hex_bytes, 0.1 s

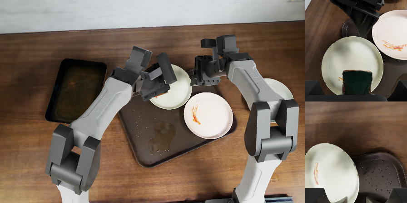R 176 860 406, -42 85 32, 91 37 19, 35. L 8 817 368, 54 78 30, 33 13 -93, 41. Camera 926, 1 93 36, 100 -1 0

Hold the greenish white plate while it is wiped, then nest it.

8047FC8048067FE7F3802800800800800800800FFF
